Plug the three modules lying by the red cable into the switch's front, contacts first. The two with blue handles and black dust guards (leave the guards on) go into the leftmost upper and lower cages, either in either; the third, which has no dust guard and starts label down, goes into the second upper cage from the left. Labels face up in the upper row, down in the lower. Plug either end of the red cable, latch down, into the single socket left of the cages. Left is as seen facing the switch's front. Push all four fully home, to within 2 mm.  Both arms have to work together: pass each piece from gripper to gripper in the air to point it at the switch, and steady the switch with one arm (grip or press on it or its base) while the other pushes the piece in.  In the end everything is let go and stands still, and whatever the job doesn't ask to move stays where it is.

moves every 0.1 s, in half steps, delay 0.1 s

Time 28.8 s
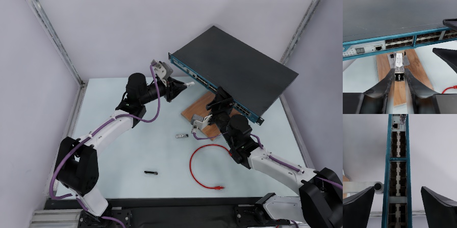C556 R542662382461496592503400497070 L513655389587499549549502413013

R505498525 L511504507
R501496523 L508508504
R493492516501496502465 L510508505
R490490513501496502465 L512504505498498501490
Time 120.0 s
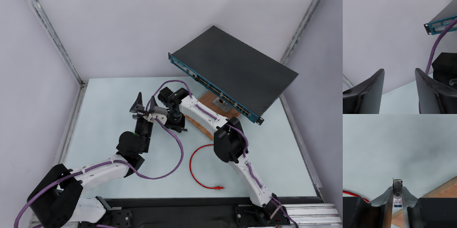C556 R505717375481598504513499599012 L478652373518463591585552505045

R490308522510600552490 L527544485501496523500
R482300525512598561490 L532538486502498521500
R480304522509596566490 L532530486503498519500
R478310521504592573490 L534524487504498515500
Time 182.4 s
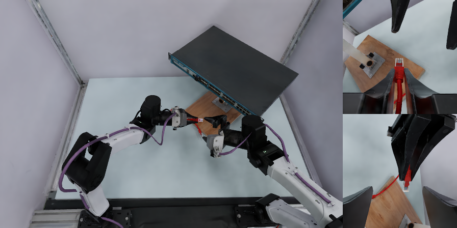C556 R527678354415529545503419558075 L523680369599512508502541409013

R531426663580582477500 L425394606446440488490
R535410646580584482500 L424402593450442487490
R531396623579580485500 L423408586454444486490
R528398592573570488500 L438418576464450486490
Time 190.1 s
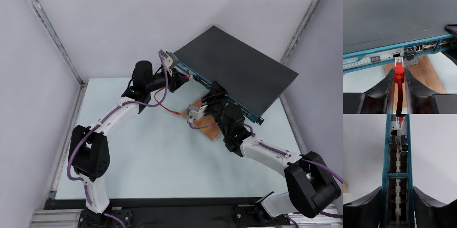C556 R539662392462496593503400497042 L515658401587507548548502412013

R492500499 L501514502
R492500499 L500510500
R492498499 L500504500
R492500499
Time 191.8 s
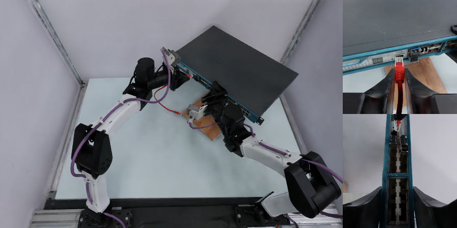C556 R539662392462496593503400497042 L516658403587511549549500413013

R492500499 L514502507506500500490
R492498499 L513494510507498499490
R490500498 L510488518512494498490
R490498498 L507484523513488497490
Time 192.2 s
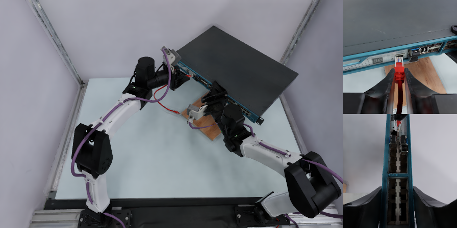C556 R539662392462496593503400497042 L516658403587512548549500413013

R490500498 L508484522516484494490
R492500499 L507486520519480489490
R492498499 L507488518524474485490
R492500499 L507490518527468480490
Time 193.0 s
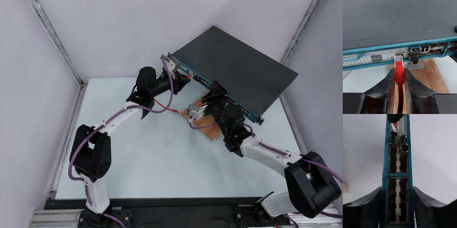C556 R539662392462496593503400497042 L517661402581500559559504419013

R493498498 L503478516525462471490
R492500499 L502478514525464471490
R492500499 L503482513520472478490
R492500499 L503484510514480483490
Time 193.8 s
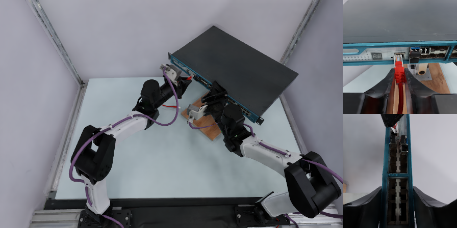C556 R539662392462496593503400497042 L518662402573490567568505427013

R492498499 L511492507508494491490
R492498499 L511492507508494491490
R492500499 L511492507508494491490
R492500499 L511492507508494491490
R492500499 L511492507508494491490
R492498499 L511492507508494491490
R492500499 L511492507508494491490
R492500499 L511492507508494491490
R492500499 L511492507508494491490
R493500498 L511492507508494491490
R492498499 L511492507508494491490
R492500499 L511492507508494491490
R492498499 L503494500506494492490
R493500498 L496496495503496495490
R493500498 L488498489503498497490
R492500499 L483500483500500500490
R492500499 L482500481
R492500499 L480492483494510505490
R492500499 L482480481491520511490
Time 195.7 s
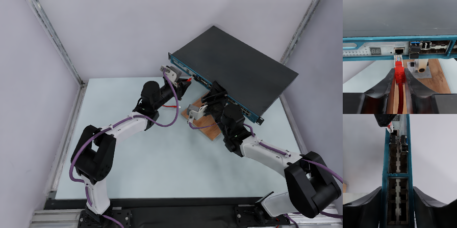C556 R539662392462496593503400497042 L518664402573491567568504427013

R492500499 L479472481489528515490
R492500499 L479460481487532516490
R492500499 L482458476486536517490
R492500499 L487468469483540520490
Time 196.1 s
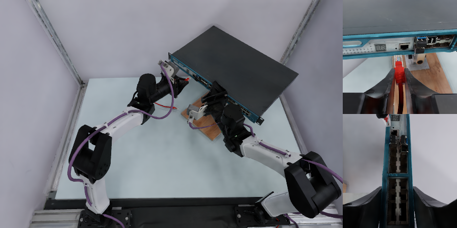C556 R539662392462496593503400497042 L515663403579501561561503421013

R492498499 L491480468486532514490
R492500499 L494496468489522509490
R492500499 L498518473490514506490
R492500499 L499516477493510504490
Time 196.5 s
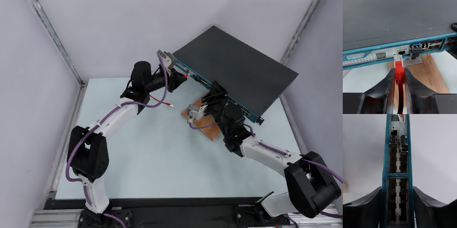C556 R539662392462496593503400497042 L513658401585508551551503414013

R492500499 L497508481497508503490
R492498499 L497502484498506501490
R492500499 L497500487
R492500499 L495500491
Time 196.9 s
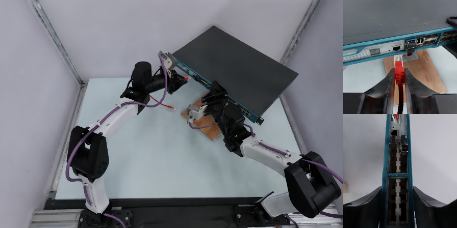C556 R539662392462496593503400497042 L514660400587510548548501412013

R492498499 L494496492
R492498499 L493492495
R492498499 L495486497
R492500499 L499486498
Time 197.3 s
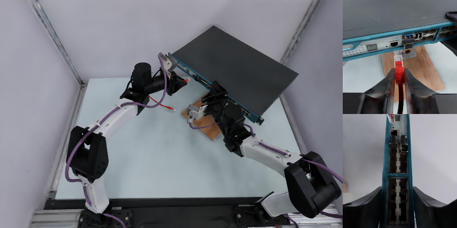C556 R539662392462496593503400497042 L513661399587511547548501412013

R492500499 L500494500
R492498499
R492500499 L503502503
R492500499 L503502503
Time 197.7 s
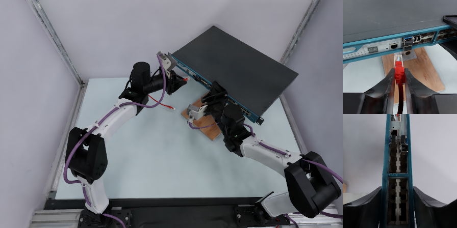C556 R539662392462496593503400497042 L513660398587510548548501412013

R492500499 L500502503
R492498499 L501502502
R492498499
R492500499
R490500498
R490498498
R492498499
R492498499
R492500499 L505502506
R490498498 L508500509500502497490
R492500499 L513500512
R492498499 L516500515502502496490
R492498499 L516500515
R492500499 L512498514
R492500499 L510494512
R492500499 L509490511
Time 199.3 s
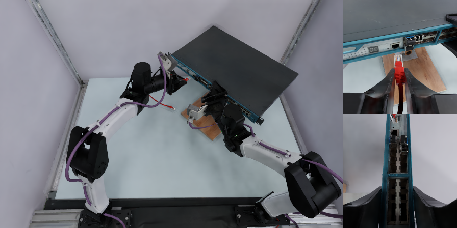C556 R539662392462496593503400497042 L513661399587510548548501412013

R492500499 L511492509
R492500499 L511492509
R492500499 L509496508
R492500499 L505498503
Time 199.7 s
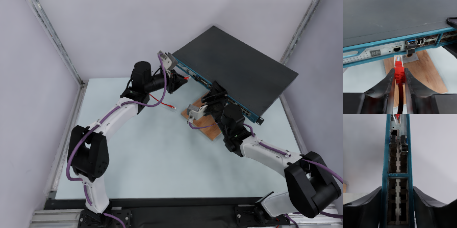C556 R539662392462496593503400497042 L514660401587509548548502412013

R492500499
R492500499
R492498499
R492500499
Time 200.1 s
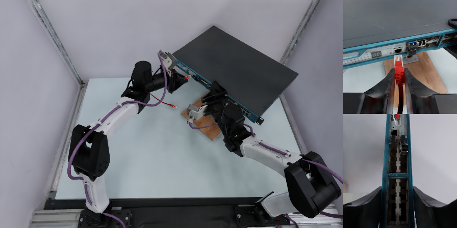C556 R539662392462496593503400497042 L514660401587508548548501412013

R492500499
R492498499
R492498499 L504502499497502505490
R490500498 L507504499493502511490
R490500498 L509506498489502518490
R490498498 L509522495485502523490
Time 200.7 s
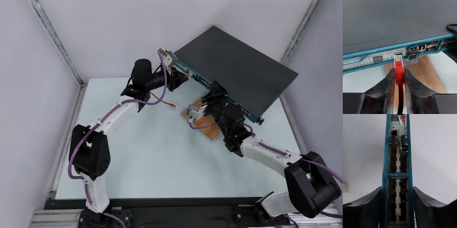C556 R539662392462496593503400497042 L515656402588508547547502412013

R492498499 L505534493484500521490
R492500499 L500546494486500517490
R492500499 L495546497488498513490
R492500499 L494540500491498511490
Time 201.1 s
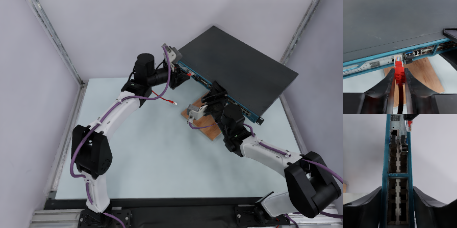C556 R539662392462496593503400497042 L517656401588514546546501411013

R492500499 L494532500493498511490
R492498499 L494528500495498510490
R492500499 L496522501496498508490
R492500499 L497514503498498504490
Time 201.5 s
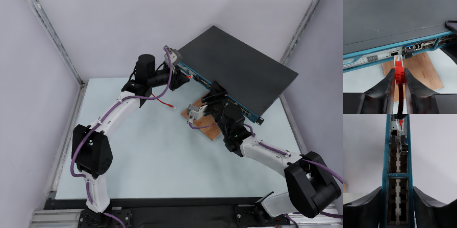C556 R539662392462496593503400497042 L516659401587519545546500411013

R492500499 L498508501
R492498499
R492498499
R492500499
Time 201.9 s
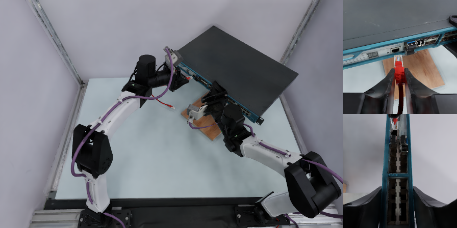C556 R539662392462496593503400497042 L516660401587520546547500411013

R492500499
R492498499
R492498499
R492498499 L504500502
R492500499 L507500505
R492498499 L512500508
R490500498 L513500512
R490500498 L514496514503498500490
R492500499 L513488515
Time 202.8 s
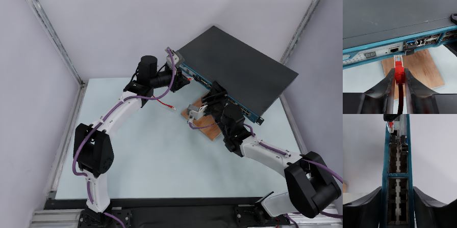C556 R539662392462496593503400497042 L517662401587521545546500411013

R492498499 L509482511
R492498499 L505480509
R492500499 L506474513507498496490
R492498499 L506468516510496497490
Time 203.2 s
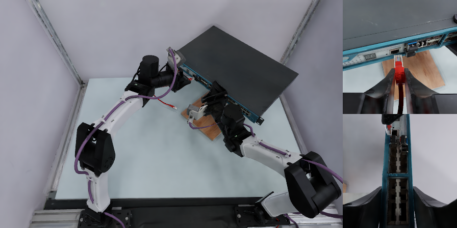C556 R539662392462496593503400497042 L518663402586522545547499412013

R492498499 L502462521515492496490
R492498499 L499456530516490494490
R492500499 L500458528519484492490
R492500499 L499460527522480486490
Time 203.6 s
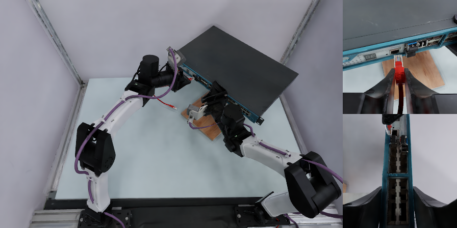C556 R539662392462496593503400497042 L518663402586522545547499412013

R492498499 L501462526527474482490
R492498499 L499462524530468477490
R492498499 L501462523532464476490
R490500498 L501462523532462473490
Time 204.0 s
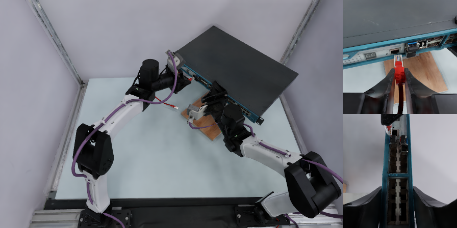C556 R539662392462496593503400497042 L518663402584515552553502415013

R490500498 L501462523531462471490
R492500499 L498462523531462469490
R492500499 L498462523529466470490
R492500499 L498462523528468471490
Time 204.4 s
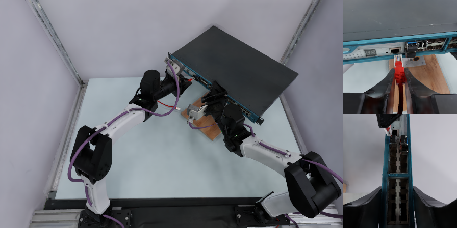C556 R539662392462496593503400497042 L518664401579505561561504421013

R492500499 L501466520522476479490
R492500499 L503470519515482484490
R492500499 L506472516511486488490
R492498499 L509476514509490489490
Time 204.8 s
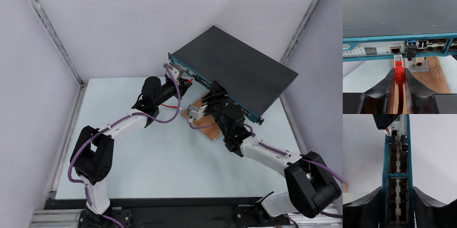C556 R539662392462496593503400497042 L519664401576499565565505424013

R492498499 L509478514509490489490
R492500499 L509478514509490489490
R492500499 L509476514509490489490
R492500499 L509478514509490489490
R492498499 L509476514509490489490
R492500499 L509476514509490489490
R492500499 L509476514509490489490
R493498498 L509476514509490489490
R492500499 L509476514509490489490
R492500499 L509476514509490489490
R492500499 L509476514509490489490
R493500498 L509476514509490489490
R494500500 L509476514509490489490
R492498499 L509476514509492489490
R492500499 L502482506508494494490
R490500498 L496488498506496495490
R492500499 L491494492503498497490
R492500499 L484500485500500500490
R492500499 L486496486
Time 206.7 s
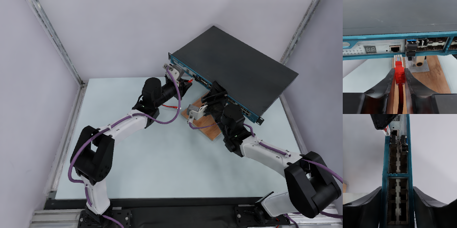C556 R539662392462496593503400497042 L519666401575499566566504425013

R492500499 L482478489495510504490
R492500499 L479458491492518509490
R492498499 L477450491489526515490
R492500499 L471438493489530518490
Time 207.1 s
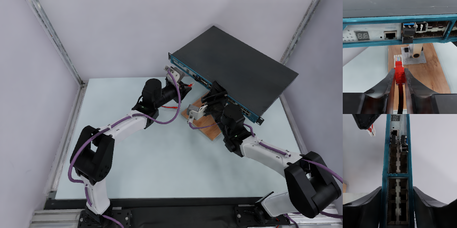C556 R539662392462496593503400497042 L518669400578506562562502422013

R492500499 L473446489486532520490
R492500499 L476466481480536522490
R493498498 L485488479481530518490
R493500498 L490514482483520514490
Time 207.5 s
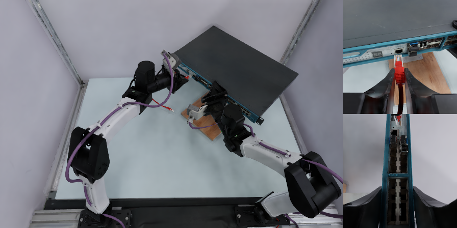C556 R539662392462496593503400497042 L515658401584513552552505415013

R492500499 L493536485483512511490
R492498499 L494534492488508508490
R492498499 L495516497493506504490
R493498498 L493504498496506501490
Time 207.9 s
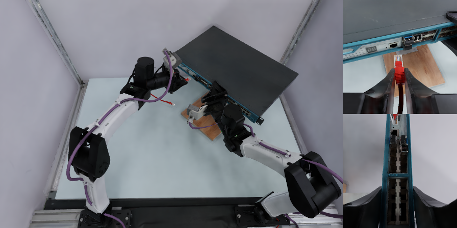C556 R539662392462496593503400497042 L514661399586521546547502412013

R492500499 L493500501
R492500499 L494494502
R492498499 L497492503
R492498499 L501492502
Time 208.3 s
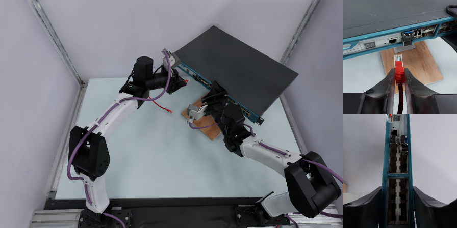C556 R539662392462496593503400497042 L513661399587522545546500411013

R492498499 L503494500
R493500498
R493500498
R492500499
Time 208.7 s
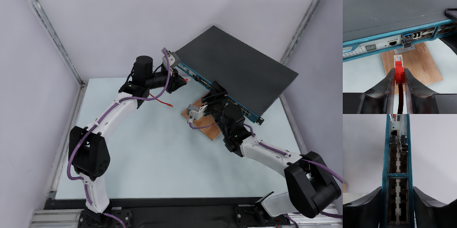C556 R539662392462496593503400497042 L513661399587521544545501411013

R492500499
R492498499
R492500499
R492500499
